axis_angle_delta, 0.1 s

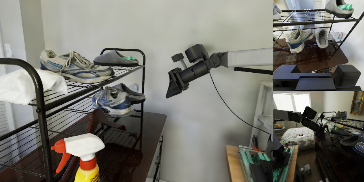R 417 -100 227, 83 -9 -55, -10 -99 0, 43. Camera 286 677 453, 34 -90 -27, -93 -36 3

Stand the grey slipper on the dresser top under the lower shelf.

position: 6.5 -4.4 0.9; rotation: -0.07 -0.99 0.10 8.6; gripper: 4.0
